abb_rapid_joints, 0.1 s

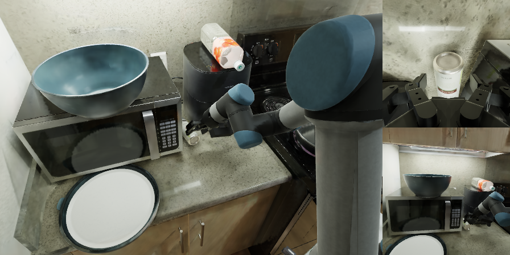R joints -199 -60 116 -172 -67 -182, 665 21 61, 52 24 -82, 10 94 34, 69. Camera 124 418 683, 61 -42 -67, -57 -82 0
MoveAbsJ [-198.5,-60.3,115.7,-172.3,-66.6,-181.7], vmax, fine, tool0;
g_MoveTo 68.8;

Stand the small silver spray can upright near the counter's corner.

MoveAbsJ [-197.6,-57.3,114.6,-174.9,-67.0,-180.9], vmax, fine, tool0;
g_MoveTo 28.9;
